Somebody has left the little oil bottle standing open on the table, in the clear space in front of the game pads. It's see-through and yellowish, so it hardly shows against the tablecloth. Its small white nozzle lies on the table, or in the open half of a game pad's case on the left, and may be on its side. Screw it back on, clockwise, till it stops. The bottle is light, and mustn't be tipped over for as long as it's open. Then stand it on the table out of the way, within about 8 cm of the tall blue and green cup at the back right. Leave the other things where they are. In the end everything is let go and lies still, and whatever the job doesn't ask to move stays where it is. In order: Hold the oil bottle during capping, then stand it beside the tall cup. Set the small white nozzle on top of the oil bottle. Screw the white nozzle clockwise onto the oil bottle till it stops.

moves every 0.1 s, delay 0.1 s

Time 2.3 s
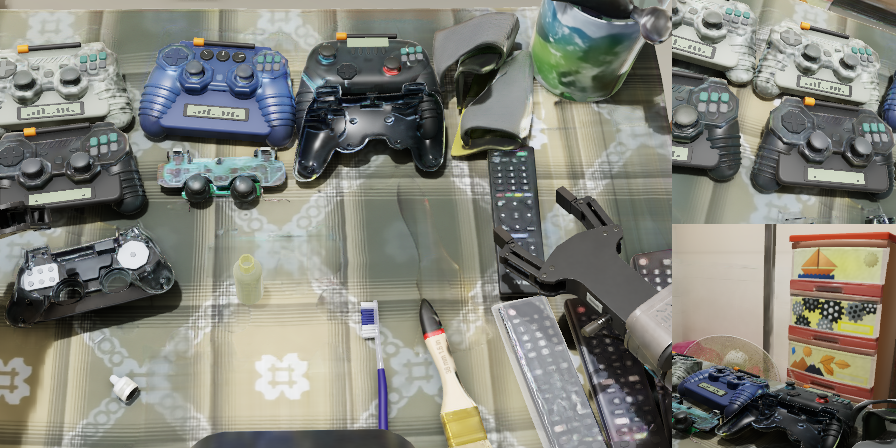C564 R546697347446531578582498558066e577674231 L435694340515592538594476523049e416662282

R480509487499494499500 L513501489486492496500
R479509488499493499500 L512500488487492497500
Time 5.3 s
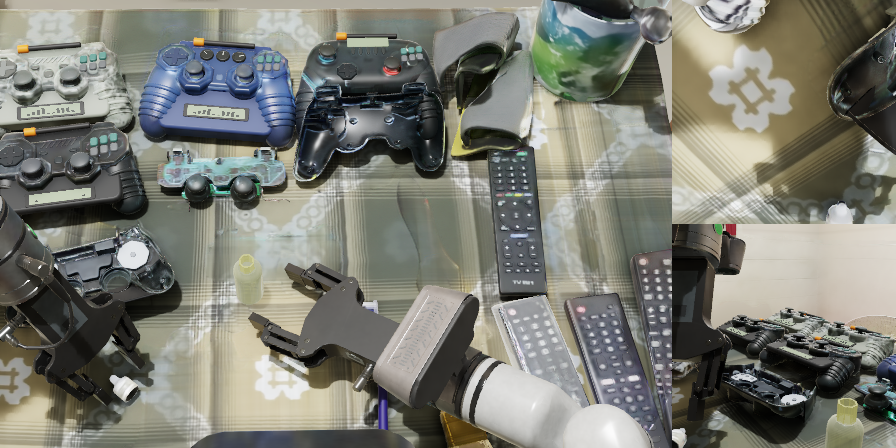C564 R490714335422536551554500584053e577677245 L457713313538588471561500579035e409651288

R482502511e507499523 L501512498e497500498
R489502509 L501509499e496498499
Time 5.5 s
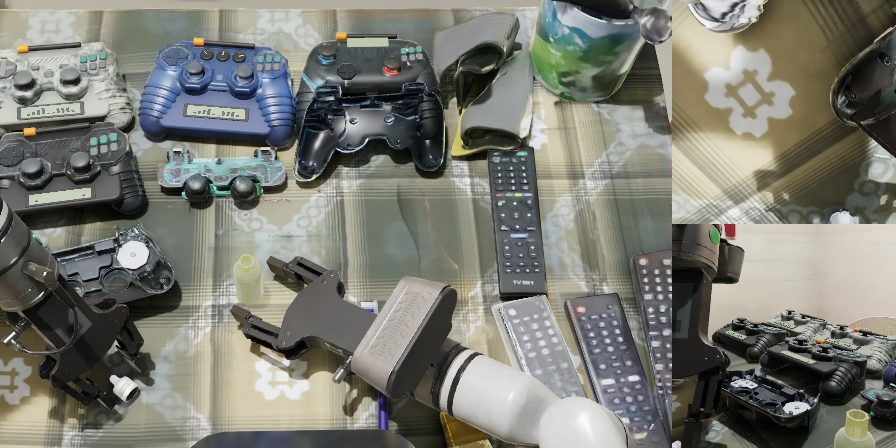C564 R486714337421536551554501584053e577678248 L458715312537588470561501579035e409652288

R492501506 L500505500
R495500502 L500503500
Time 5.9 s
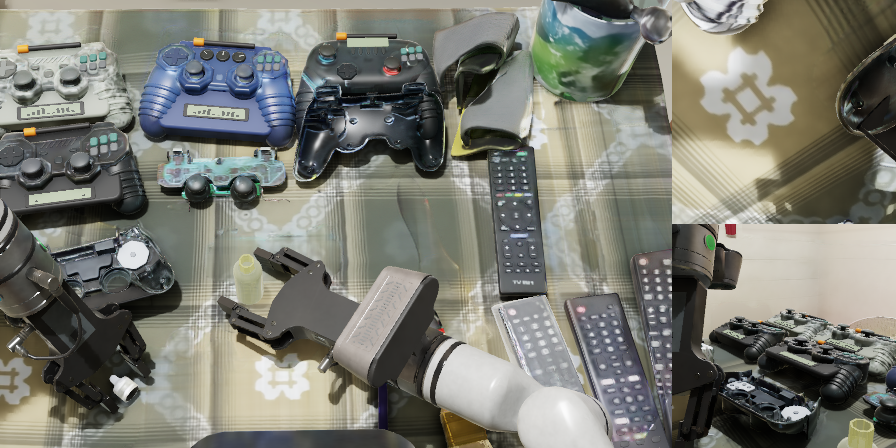C564 R484715339421536551554500584053e577677252 L457717312538588471561500579035e409651287

hold
hold
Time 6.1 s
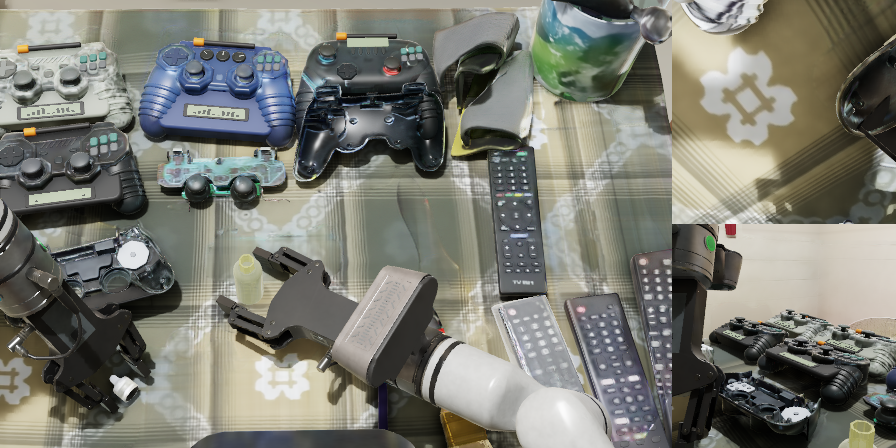C564 R484715339422536551554500584053e578677252 L458717312538588471561500579035e409652287

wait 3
L499503499
L499505499
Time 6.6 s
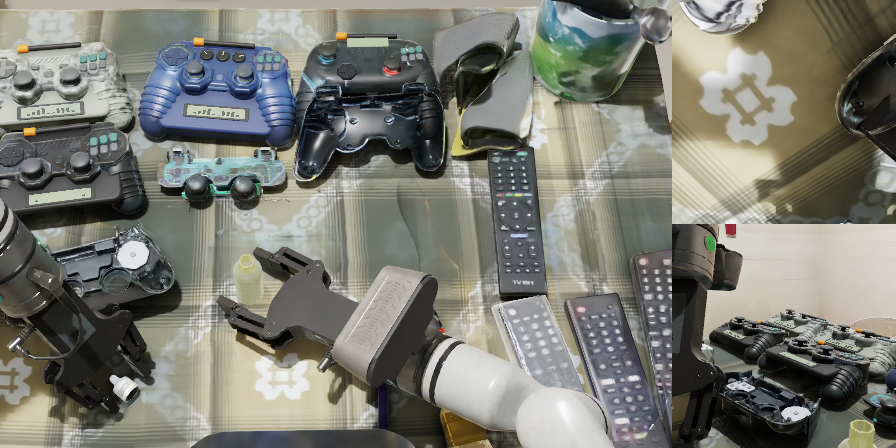C564 R484715339422536551554500584053e578677252 L457717312538588471561500579035e409652287

L499504499
L500503500
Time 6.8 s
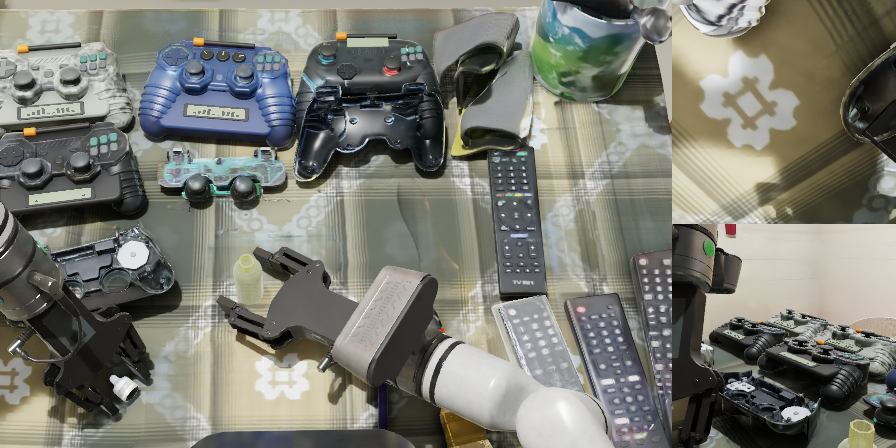C564 R484715339422536551554500584053e578677252 L457718312538588471561500579035e409652287

L500503500
L500504500
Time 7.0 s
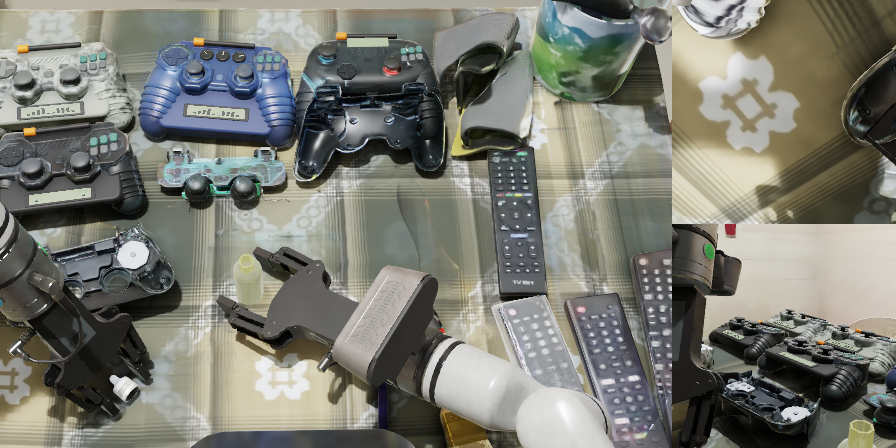C564 R484715339422536551554500584053e578677252 L457719312538588471561500579035e409652287

L500504500
L500500500
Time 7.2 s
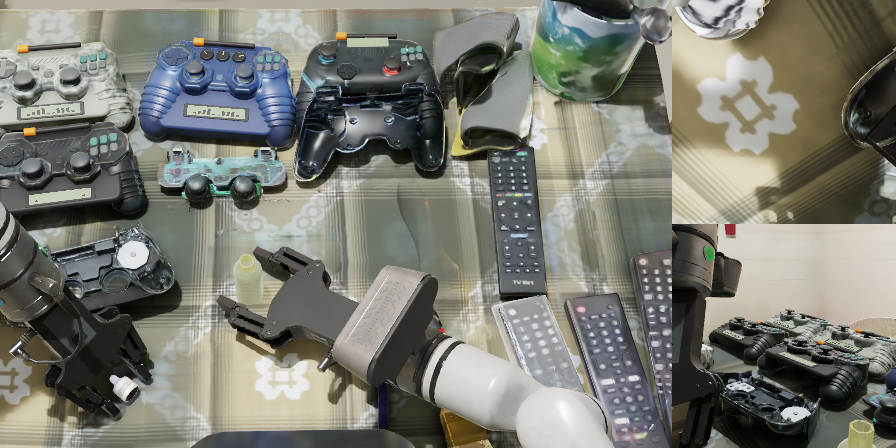C564 R484715339422536551554500584053e578677252 L457719312538588471561500579035e409652287

hold
L500499500
L499499500
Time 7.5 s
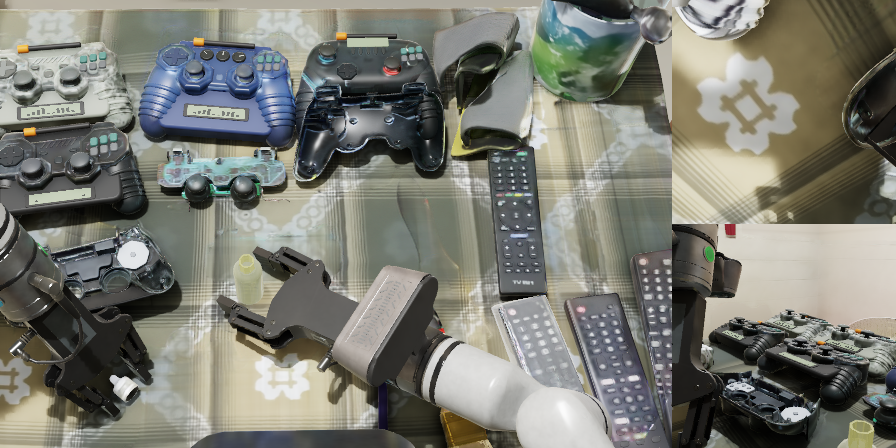C564 R484715339422536551554500584053e578677252 L457719312538588471561500579035e409652287

hold
R500500500500500500460 L500499500500500500465
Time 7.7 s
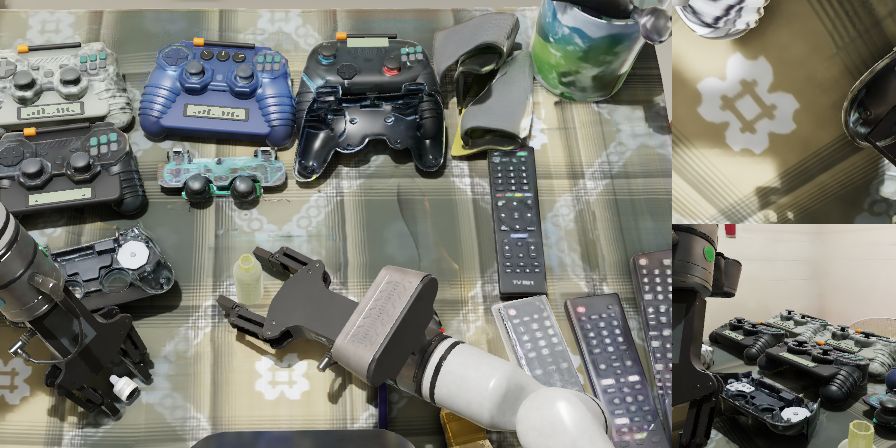C564 R484715339422536551554500584053e578677252 L457719312538588471561500579035e409652287

R500500500500500500460 L500499500500500500465
R500500500500500500461 L499499500500500500478
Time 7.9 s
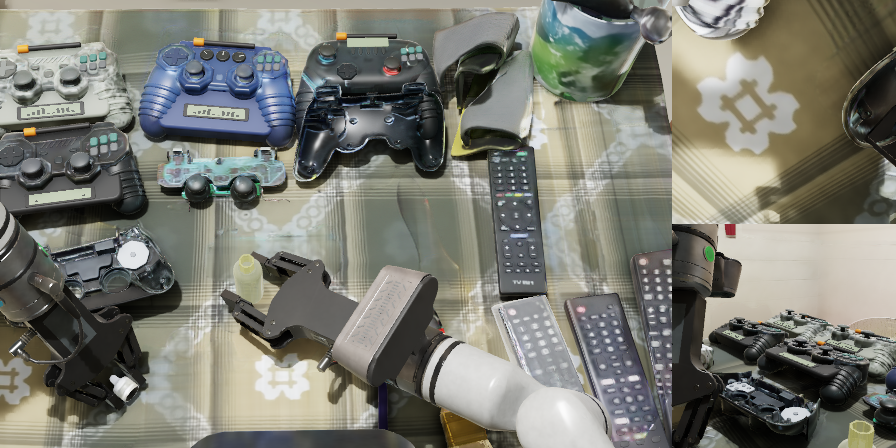C564 R484715339422536551554500584027e578677252 L457719312538588471561500579018e409652287

R500500500500500500474 L499499500500500500483
R500500500500500500474 L500499500500500500483
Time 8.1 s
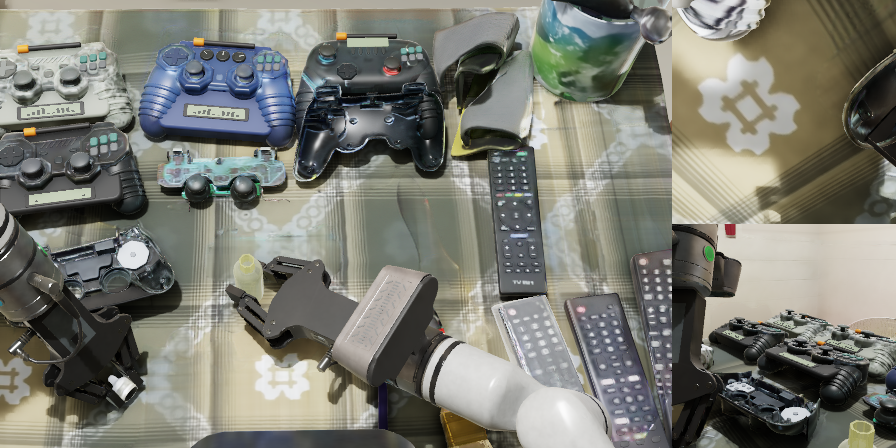C564 R484715339422536551554500584027e578677252 L457719312537588471561500579018e409652287

R500500500500500500474 L501499500500500500483
L500489500
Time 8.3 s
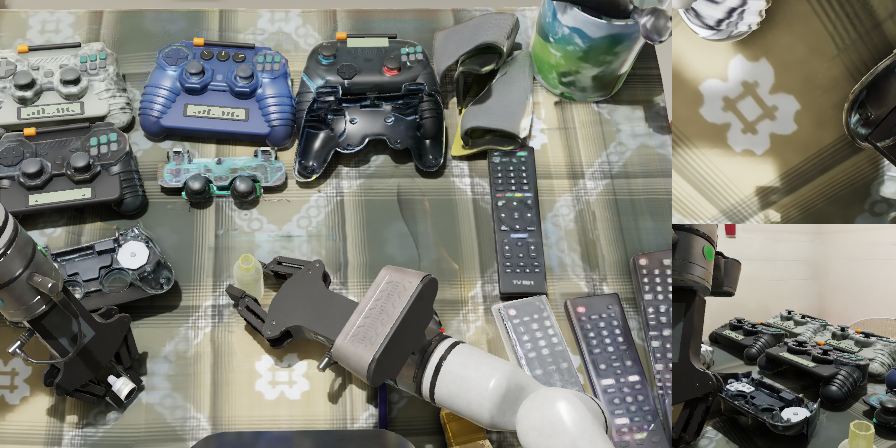C564 R484715339422536551554500584027e578677252 L457718312537588471561500579018e409652287

L500478500
L503469504505506495490
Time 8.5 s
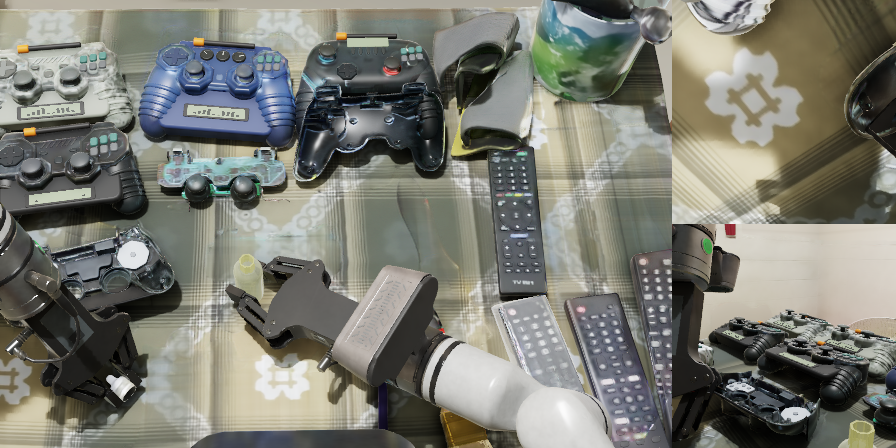C564 R484715339422536551554500584027e578677252 L457714312538588471561501579018e408651287

Re511496508 L505464506510512491490
Re513495510 L506463507517518487490
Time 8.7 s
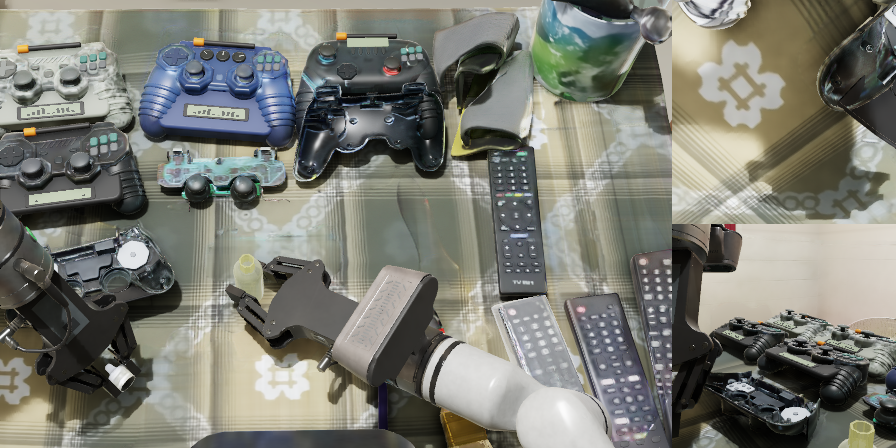C564 R483714338421536550554501584027e579677253 L458707313541587473567490574018e406649287

R502501501 L507464508523524484490
L510473511524524484490e483493488
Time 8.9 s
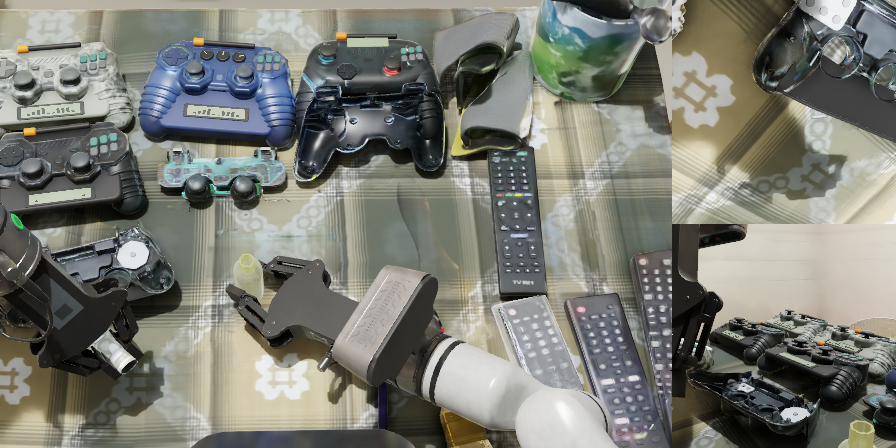C564 R484714339422536551554500584027e580676254 L460699315548586480577470556018e403647286

L515479515525523485490e488497490
L518488518527522487490
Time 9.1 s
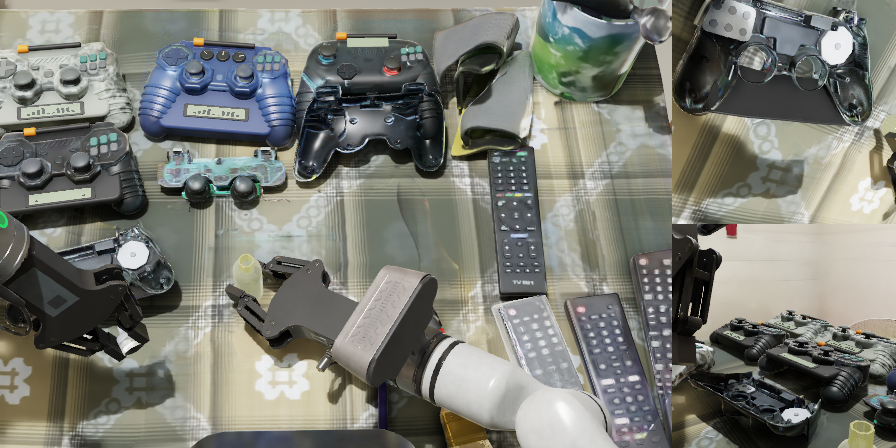C564 R484714339421536551554500584027e580676254 L464694318554583487581452533018e401647283

Re510495509 L521495519528522487490
Re510495509 L522499519529521489490
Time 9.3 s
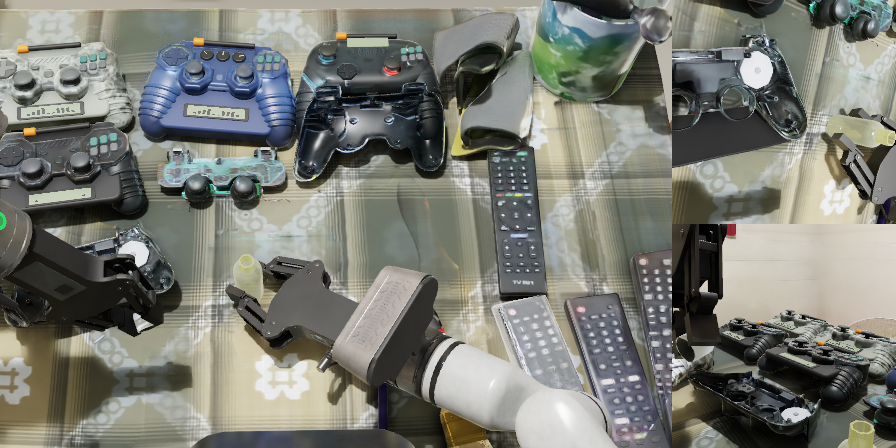C564 R483715338421536551554501584027e581676255 L468692322560580495580440507018e401649281

L521500519529520490490
L522500519530520491490
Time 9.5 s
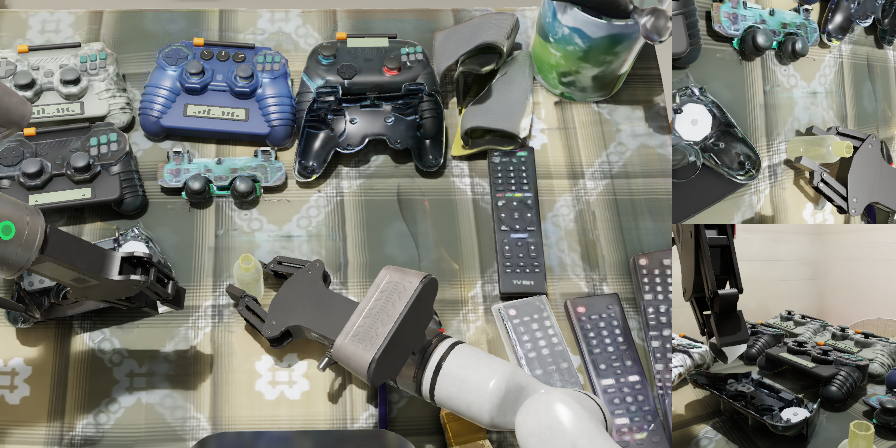C564 R484715339422536551554500584027e583675256 L472692326565576503574437479018e402653279

L522500519531518492490
L522500519533517493490
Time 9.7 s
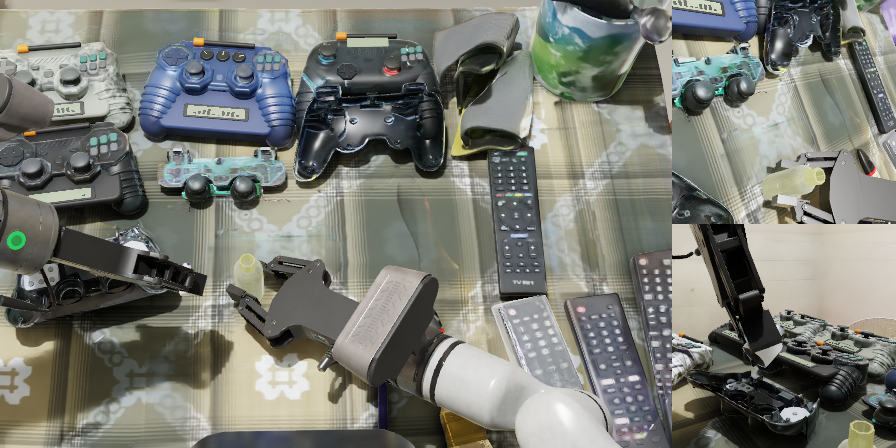C564 R484715339422536551554500584027e583675256 L477692330570570510566441453018e403657276

L522501519533517495490
Re506497506 L517504515533515497490
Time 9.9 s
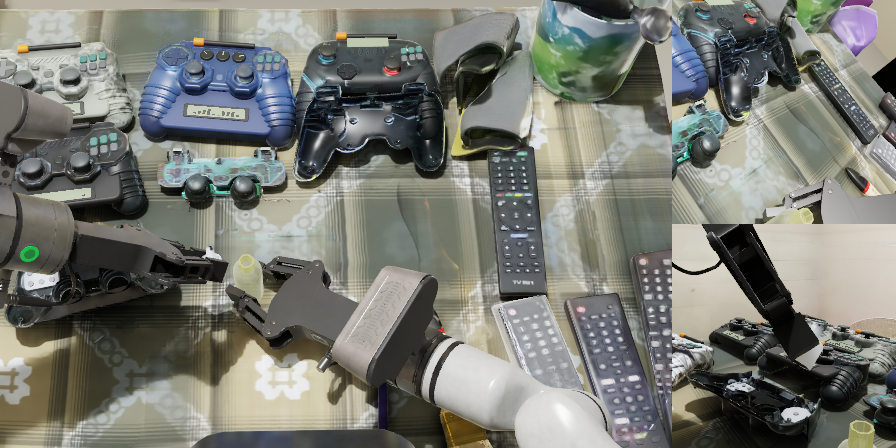C564 R484715339421536551554500584027e583675257 L481692334574564518556455431018e406661273

Re506496507 L511506510534514497490
L506509505528511498490
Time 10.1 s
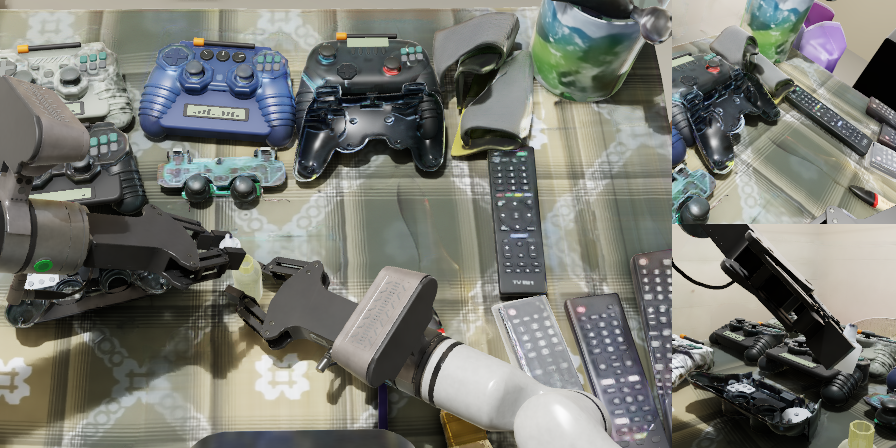C564 R484715339421536551554500584027e584674257 L483693337578558525546476415018e408665269

L505509503523508499490
L505509503516505500490e514514485
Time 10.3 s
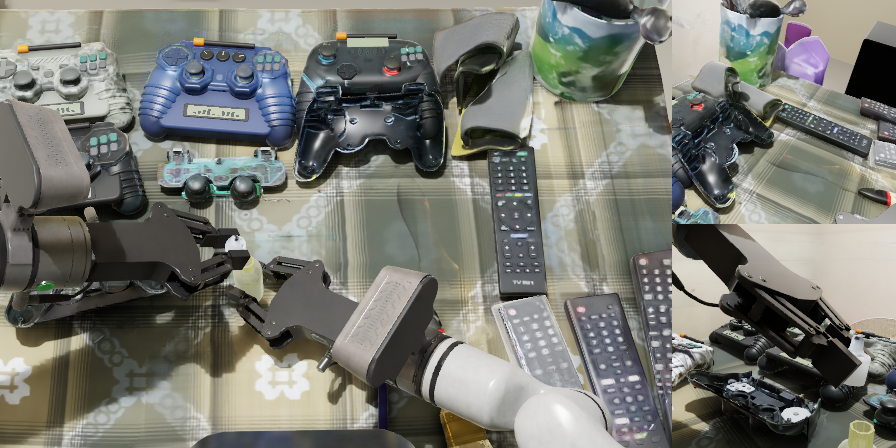C564 R484715339421536551554500584027e584674258 L485695338580552531539494408018e411669263

L504509503509502500490e513510491
L503505502505501499490
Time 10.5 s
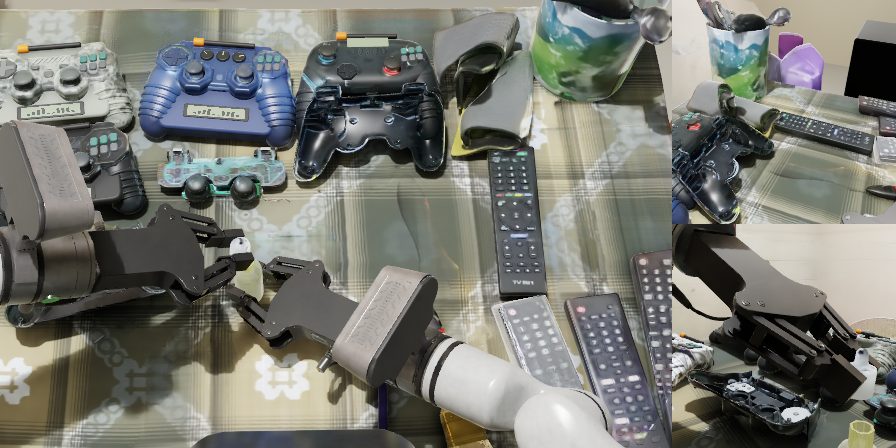C564 R484715339421536551554500584027e584674258 L485696338580551532537499407018e412670262

L501502501
hold
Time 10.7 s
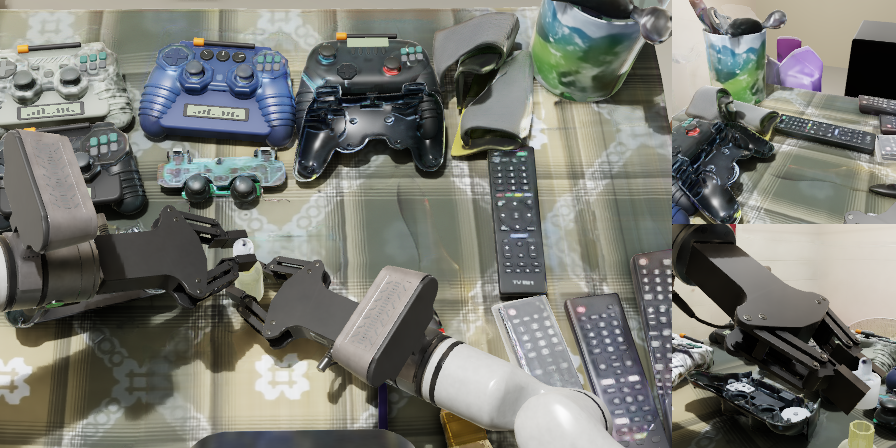C564 R484715339421536551554500584027e584674258 L485697338580550533537500407018e413671261

hold
hold
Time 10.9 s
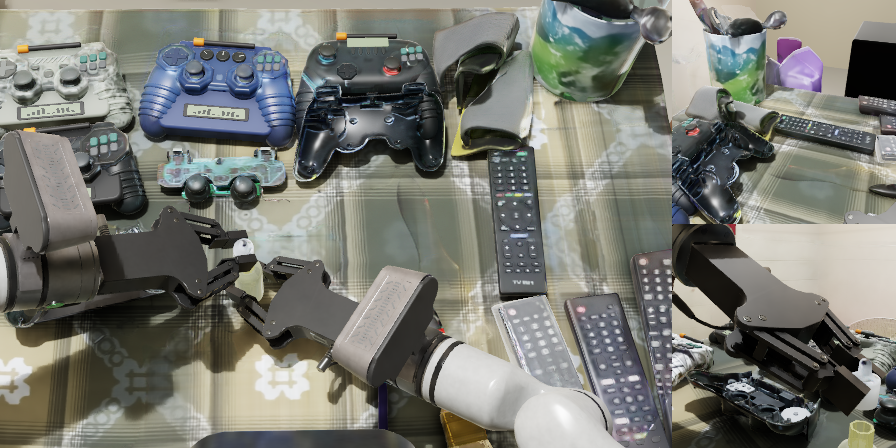C564 R484715339421536551554500584027e584674258 L485696338580550533538500407018e413671261

L500503500
L500506499
L501507499
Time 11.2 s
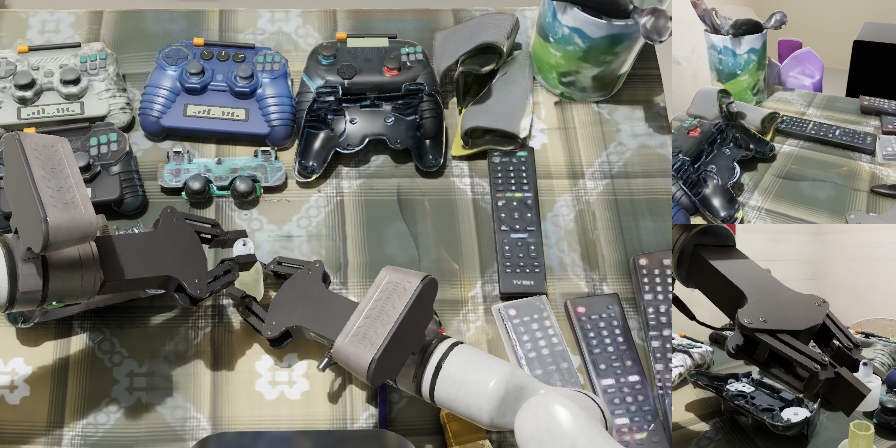C564 R484715339421536551554500584027e584674258 L485697338581549533538500407018e413671261

L501507499
L500507500
